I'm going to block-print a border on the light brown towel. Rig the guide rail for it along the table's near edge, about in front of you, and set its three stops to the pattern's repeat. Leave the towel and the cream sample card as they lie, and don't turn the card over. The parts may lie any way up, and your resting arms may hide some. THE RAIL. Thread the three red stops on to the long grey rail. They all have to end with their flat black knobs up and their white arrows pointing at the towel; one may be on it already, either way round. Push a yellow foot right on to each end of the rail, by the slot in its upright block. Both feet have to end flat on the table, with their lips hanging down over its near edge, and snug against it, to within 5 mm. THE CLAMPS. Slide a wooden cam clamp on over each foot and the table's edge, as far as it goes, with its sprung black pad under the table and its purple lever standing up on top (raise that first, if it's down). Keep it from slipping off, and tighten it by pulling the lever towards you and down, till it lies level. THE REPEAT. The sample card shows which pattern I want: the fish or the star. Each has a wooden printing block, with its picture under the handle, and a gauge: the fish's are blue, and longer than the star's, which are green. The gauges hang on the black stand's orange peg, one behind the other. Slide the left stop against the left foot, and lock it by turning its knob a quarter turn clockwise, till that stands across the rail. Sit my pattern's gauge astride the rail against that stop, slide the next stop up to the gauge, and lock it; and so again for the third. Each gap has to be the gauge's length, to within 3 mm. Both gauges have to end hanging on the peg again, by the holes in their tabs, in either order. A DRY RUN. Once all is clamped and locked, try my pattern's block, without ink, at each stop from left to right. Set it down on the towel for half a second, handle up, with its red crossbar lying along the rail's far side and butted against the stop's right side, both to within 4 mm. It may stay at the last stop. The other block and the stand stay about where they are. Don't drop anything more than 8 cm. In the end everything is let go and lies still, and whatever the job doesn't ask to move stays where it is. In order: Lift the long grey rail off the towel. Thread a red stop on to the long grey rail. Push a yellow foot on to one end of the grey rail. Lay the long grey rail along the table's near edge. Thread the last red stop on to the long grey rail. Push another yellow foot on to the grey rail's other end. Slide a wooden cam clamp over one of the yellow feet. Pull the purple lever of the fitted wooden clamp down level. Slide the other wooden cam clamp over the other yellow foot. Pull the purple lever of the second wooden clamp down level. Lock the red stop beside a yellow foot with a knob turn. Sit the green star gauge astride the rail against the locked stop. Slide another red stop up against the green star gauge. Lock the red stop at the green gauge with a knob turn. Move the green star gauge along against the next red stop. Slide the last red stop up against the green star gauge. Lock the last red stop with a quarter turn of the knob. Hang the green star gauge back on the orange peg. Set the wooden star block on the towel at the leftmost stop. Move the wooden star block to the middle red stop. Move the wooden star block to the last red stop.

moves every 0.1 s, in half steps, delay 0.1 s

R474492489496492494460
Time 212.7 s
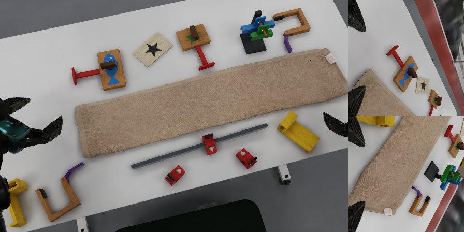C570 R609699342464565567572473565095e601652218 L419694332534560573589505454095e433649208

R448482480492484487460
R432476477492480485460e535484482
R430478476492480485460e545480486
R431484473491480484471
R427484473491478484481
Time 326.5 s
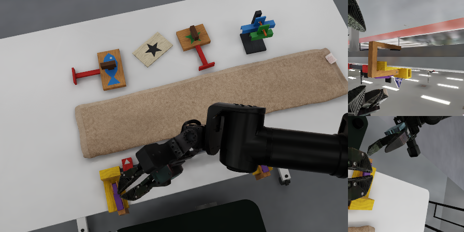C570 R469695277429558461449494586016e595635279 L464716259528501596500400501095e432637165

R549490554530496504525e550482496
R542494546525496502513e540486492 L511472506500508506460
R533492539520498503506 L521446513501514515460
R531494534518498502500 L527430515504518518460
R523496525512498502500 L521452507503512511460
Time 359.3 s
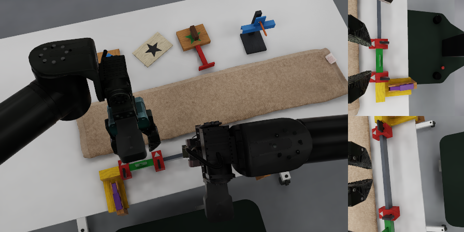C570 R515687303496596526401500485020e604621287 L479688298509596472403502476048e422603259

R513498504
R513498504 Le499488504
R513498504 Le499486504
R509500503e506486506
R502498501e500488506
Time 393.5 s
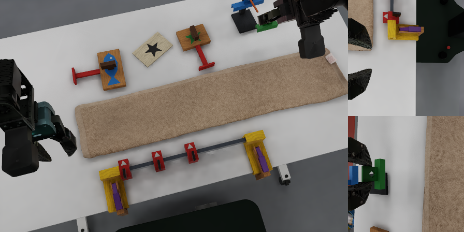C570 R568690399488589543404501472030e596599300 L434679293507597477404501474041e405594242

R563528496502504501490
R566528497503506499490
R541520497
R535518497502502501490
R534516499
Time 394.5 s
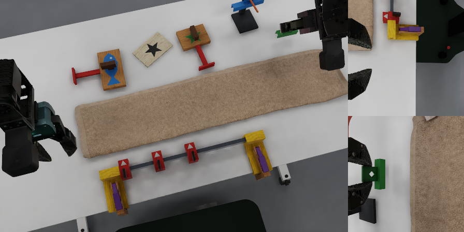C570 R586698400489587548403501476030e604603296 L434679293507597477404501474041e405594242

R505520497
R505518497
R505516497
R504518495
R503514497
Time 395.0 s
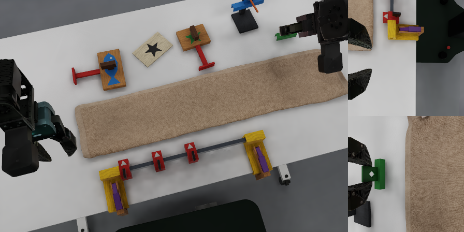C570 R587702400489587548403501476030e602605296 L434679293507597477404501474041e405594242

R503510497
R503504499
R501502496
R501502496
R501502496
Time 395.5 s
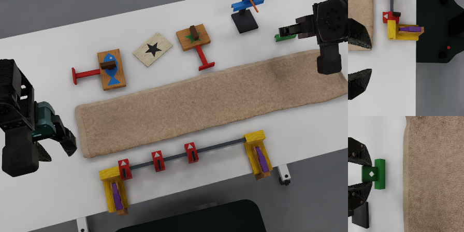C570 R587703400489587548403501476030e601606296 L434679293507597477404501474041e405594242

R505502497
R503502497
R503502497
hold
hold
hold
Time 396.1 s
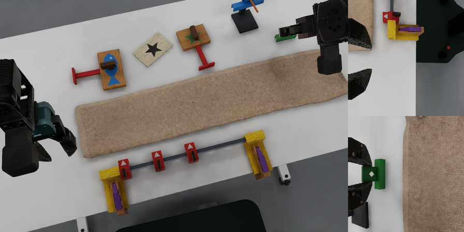C570 R587703400489587548403501476030e601606296 L434679293507597477404501474041e405594242

hold
R500504500
R500506500
R500504500500500500518
R499504497500500500518
R499504497500500500516
R497498503502500501507
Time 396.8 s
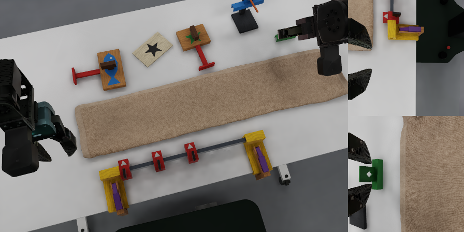C570 R587704399489588547403501476042e601606296 L434679293507597477404501474041e405594242

R499496504
R499498504
R499498502
R497498501
R500472487
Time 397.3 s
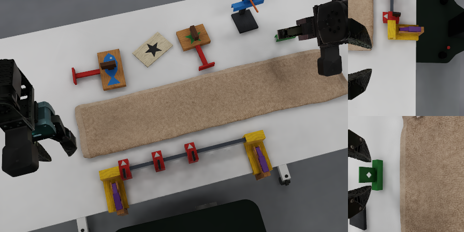C570 R587704399489587548403501476046e602606296 L434679293507597477404501474041e405594242

R508448471
R508448475
R484448486506496502500
R466442489509496503500
R452450499513494506500
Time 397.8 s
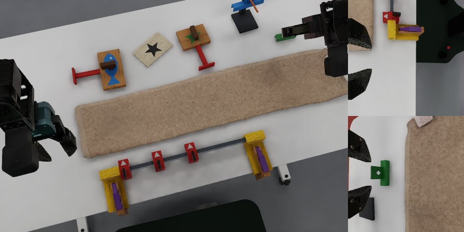C570 R586693394489586549403501476046e614602291 L434679293507597477404501474041e405594242

R446464511515494505500
R441476512513494504490
R439474513513492504490
R445476513513494504492
R453480509511494504500
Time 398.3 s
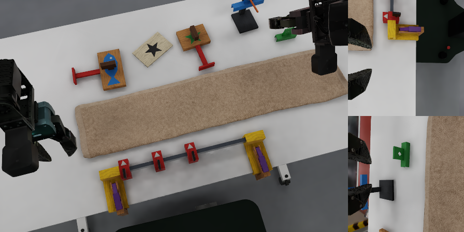C570 R573684397482579559404500471038e618601289 L434679293507597477404501474041e405594242

R460484506509496503500
R477490505506498502500
R480494504504498501500
R482492504504498501500
R480492504506496502500
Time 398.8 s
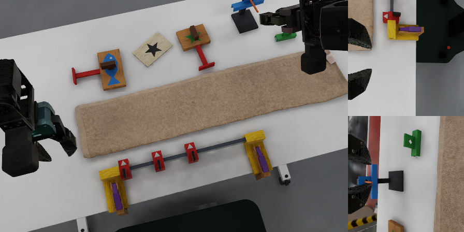C570 R566681399479575563405500469037e618602289 L434679293507597477404501474041e405594242

R482492504
R485496501
R484494503504498501500
R484492503
R487494502504498501500
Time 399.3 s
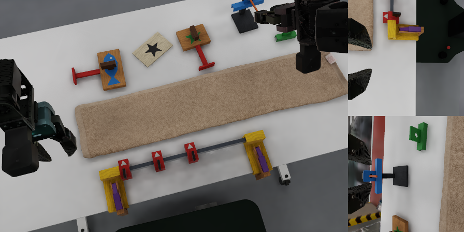C570 R562680400477572565406500467037e617603289 L434679293507597477404501474041e405594242

R493496502
R496498501
hold
hold
R492516516
R487534532
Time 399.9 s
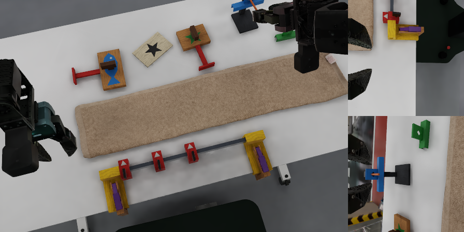C570 R561679401476571566406500467037e616603290 L434679293507597477404501474041e405594242

R487540533
R490538530
R496524520
R497512508
R501504503501500498464
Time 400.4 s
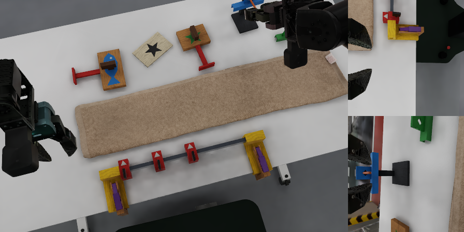C570 R558686407476571566406500466037e607606294 L434679293507597477404501474041e405594242

R499502502501500498464
R500502500500500500473
R500500500500500500493
hold
hold
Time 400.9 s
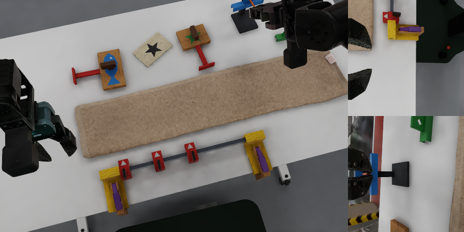C570 R558687408477571566406500466005e607607294 L434679293507597477404501474041e405594242

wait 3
R503498491500502500496
R504494480500504500496
R506494470500506500496
R508496465500506500496
R506496464499506502496
R508496463501506503496
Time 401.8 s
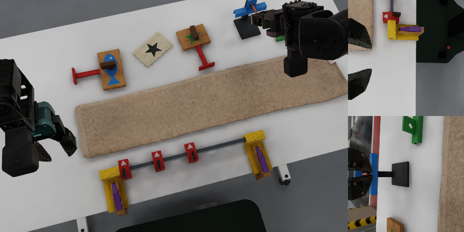C570 R559687401480572567405501470005e613607290 L434679293507597477404501474041e405594242

R506496462501506503496
R506498464500506500496
R503496480
R501496484501502503496
R506496483501504503496
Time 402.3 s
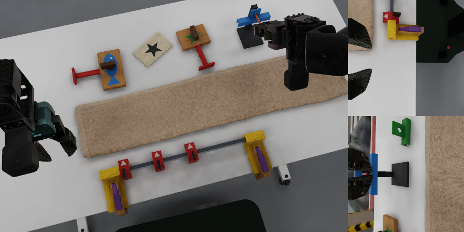C570 R561687393483572567403501474005e619607286 L434679293507597477404501474041e405594242

R506496483
R503496486500504500496
R503496492
R502498494
R504498493
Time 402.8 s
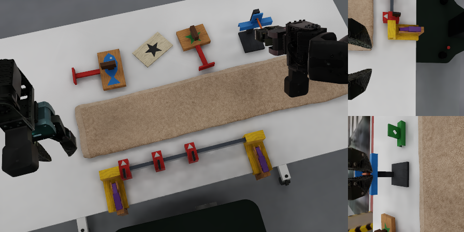C570 R562687389484572568403501477005e622607284 L434679293507597477404501474041e405594242

R504500489502504501496
R503500492
hold
hold
hold
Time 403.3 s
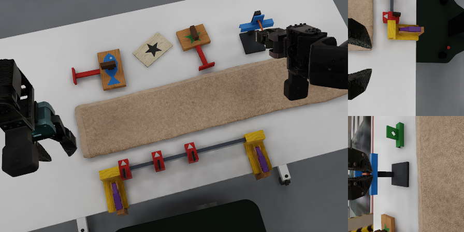C570 R562687388485571569402501478005e623607283 L434679293507597477404501474041e405594242

hold
R500500500500500500526
R500500500500500500526
R500500500500500500522
R500500500500500500509
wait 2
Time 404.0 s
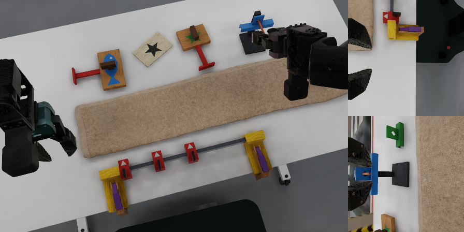C570 R562687388485571569402501478029e624607282 L434679293507597477404501474041e405594242

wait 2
R508478482
R515456461498500499500
R515454463
R530462493492498499521
R549466517486498497521
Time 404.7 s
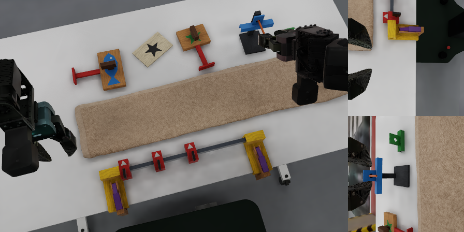C570 R564681382486572568402501479029e629604279 L434679293507597477404501474041e405594242

R544466527492502497516
R539484528492500497506
R548506527484498497500
R562514536485500495500
R556522536487500496500
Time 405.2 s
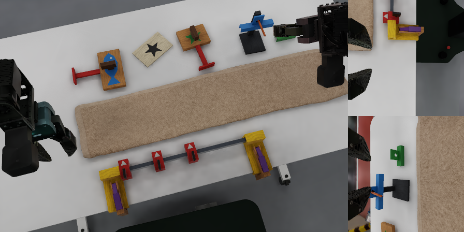C570 R577678387486581557403500477050e627599283 L434679293507597477404501474041e405594242

R541540522489500496500
R530540516491500497500
R520538509492500497500
R512520508
R507518504
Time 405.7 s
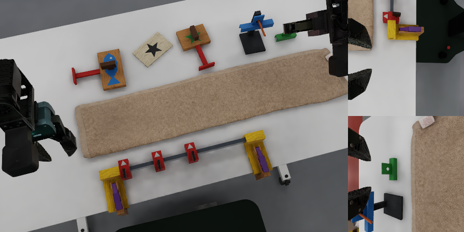C570 R585686391488585551403500477050e621599288 L434679293507597477404501474041e405594242

R507520504498500499500
R508522503
R506520502496498499500
R506518502
R505514504
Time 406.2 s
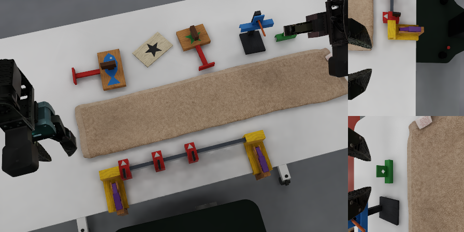C570 R587691392488586549403500476050e618600289 L434679293507597477404501474041e405594242

R505512504
R503514503499500497500
R504510501
R498506499
hold
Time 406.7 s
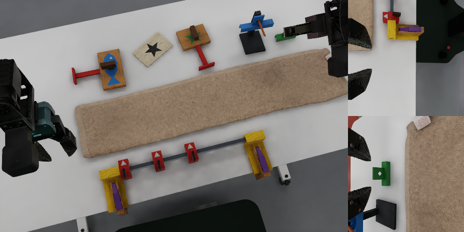C570 R588693393489587548403500477050e616602291 L434679293507597477404501474041e405594242

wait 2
R497522514
R497544528501500503500
R492550529
R497548522
R497530514
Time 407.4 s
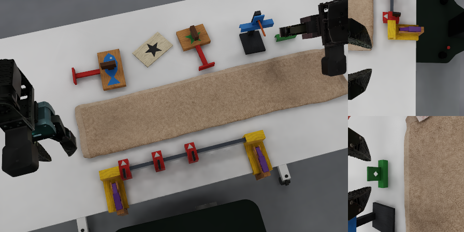C570 R587699398487586549403499476050e609604294 L434679293507597477404501474041e405594242

R499516508
R503506505501500498460
R499502502501500498460
R497500501500498500460
R500498500500498500472
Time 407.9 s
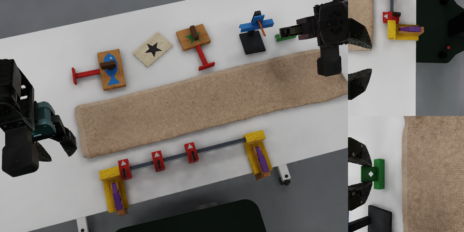C570 R587704400488586549403500477029e603606296 L434679293507597477404501474041e405594242

R500500500500500500472
R500500500500500500472
R499470496
R499440491
R499418496
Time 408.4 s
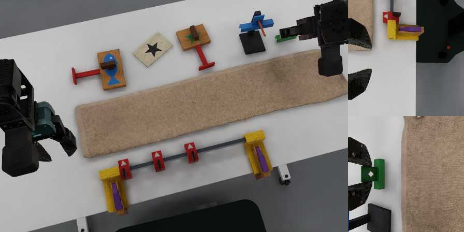C570 R587703398488587548403501476029e604606295 L434679293507597477404501474041e405594242

R496442499
R493450483
R491448463
R493438458497500501490
R493456470
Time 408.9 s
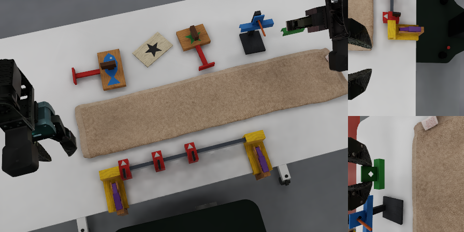C570 R586686393489587548403500476029e617599291 L434679293507597477404501474041e405594242

R488456473
R484452459498500499490
R482446452
R470456452498500499490
R462468449496502499490
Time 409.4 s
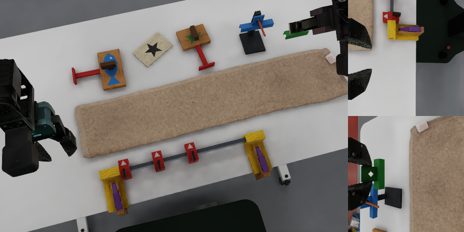C570 R583675383490588546403501477029e625595286 L434679293507597477404501474041e405594242

R445494456494500500490
R442514466492500499490e483524507
R447530489494500500490e468530519
R452534505
R470532513498500499490
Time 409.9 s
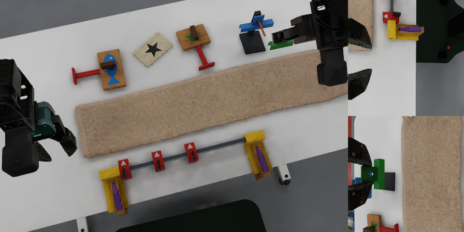C570 R571676375491590542403500478029e623598286 L434679293507597477404501474041e405594242

R483518507
R487516506
R490516509
R486518510498500499490
R489516507
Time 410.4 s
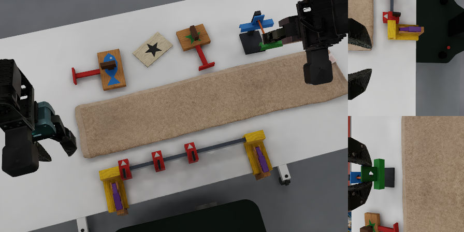C570 R567681378491591541403501478029e619600289 L434679293507597477404501474041e405594242

R490512505
R491508508
R491510508
R491510508
R494506504
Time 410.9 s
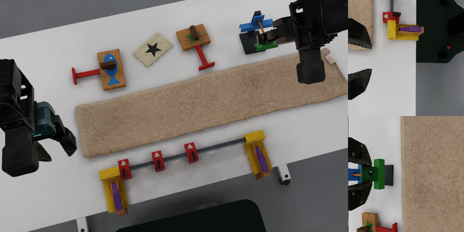C570 R564684379491591540403501478029e615601291 L434679293507597477404501474041e405594242

R497502503
hold
hold
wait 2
R497500509
R496500518
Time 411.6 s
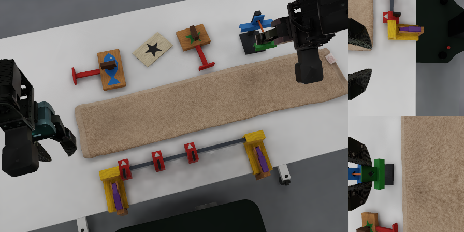C570 R564685380491591540403501478029e614602292 L434679293507597477404501474041e405594242

R496500513
R496500511
R498502512
R498502512
R498502512
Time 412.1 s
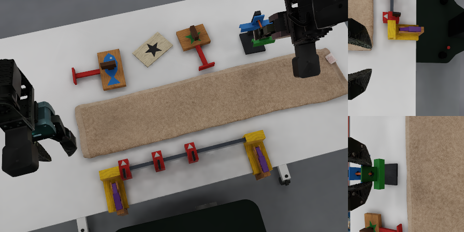C570 R563685384491591541402501478029e610601294 L434679293507597477404501474041e405594242

R496502511
R498500512
R500500506
hold
hold
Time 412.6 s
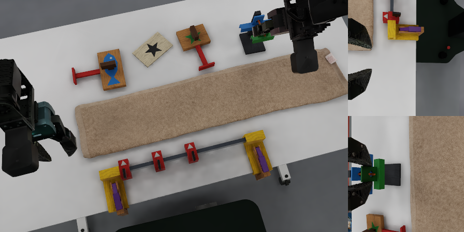C570 R562685386491591541402501478029e608601295 L434679293507597477404501474041e405594242

hold
R497502508
R495502515
R494502517
R497504516
R499504508498502499518
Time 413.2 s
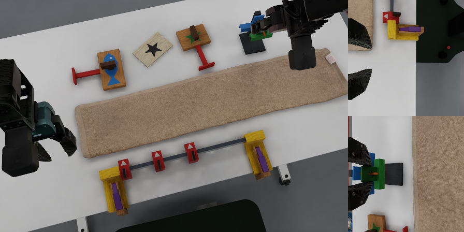C570 R562686389491591541403500478030e604600297 L434679293507597477404501474041e405594242

R501500503498502499518
R499498502500500500516
R500500500500500500507
hold
hold
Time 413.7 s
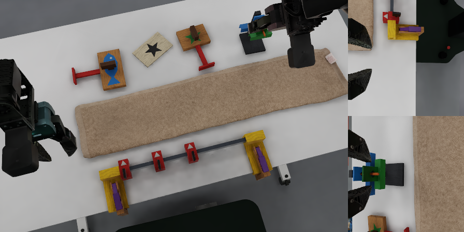C570 R562686390492591540402501478046e603600297 L434679293507597477404501474041e405594242

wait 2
R502472488
R504446476
R504442480
R478450490507498504500
R451454494511494504500
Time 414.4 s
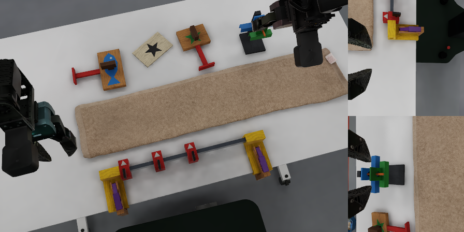C570 R562678386492591540402501478046e608598296 L434679293507597477404501474041e405594242

R458470494509496503500
R456488500509496505500
R447496506511496504500
R431500504515494505488
R425504504515492505488
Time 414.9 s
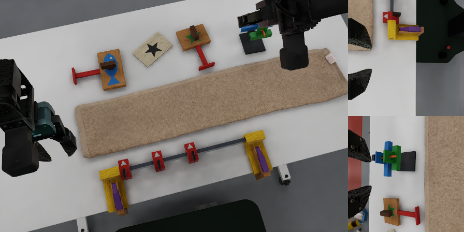C570 R549672386487586549403500475045e609600295 L434679293507597477404501474041e405594242

R432514502513492504491
R429516504513494504500
R432528501511494504500
R432532501511494504500
R441542501511494504500e470542494
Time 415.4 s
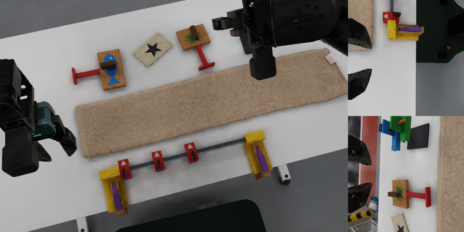C570 R534674388482579558405500470035e605605295 L434679293507597477404501474041e405594242

R448550499509494503500e469544492
R458554499507496504500
R468546500505498504500
R479542499
R488526498502498501500
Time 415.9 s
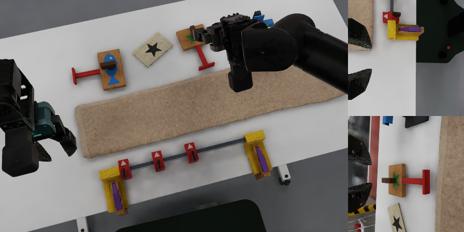C570 R521686389477573564406500466035e598614294 L434679293507597477404501474041e405594242

R490518499
R491520501
R489520501502500501500
R490518499
R492516497502498501500
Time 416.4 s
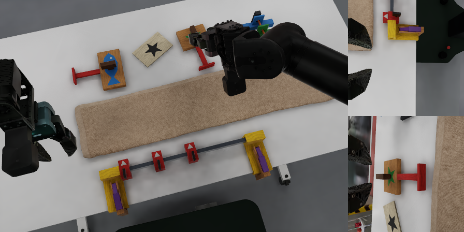C570 R519690389476572565406500466035e594617294 L434679293507597477404501474041e405594242

R492514499
R494514500
R492514499502500501500
R494510500
R499508497
